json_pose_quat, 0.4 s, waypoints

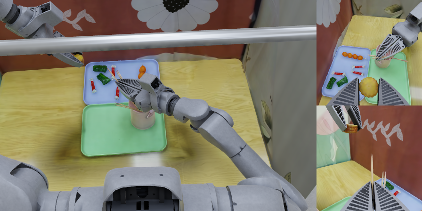R 552 88 186, 62 72 -30, 77 -63 10, 2. L 569 211 297, 9 -57 -82, -99 -16 0, 38. Camera -236 -16 1149, 58 -2 -81, -4 -100 0
{"right": {"position": [0.552, 0.088, 0.186], "rotation": [0.219, -0.714, -0.373, -0.551], "gripper": 0.002}, "left": {"position": [0.569, 0.211, 0.297], "rotation": [0.194, 0.728, -0.616, 0.229], "gripper": 0.038}}

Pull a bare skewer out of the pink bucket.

{"right": {"position": [0.566, 0.106, 0.289], "rotation": [0.085, -0.658, -0.332, -0.670], "gripper": 0.000}, "left": {"gripper": 0.026}}
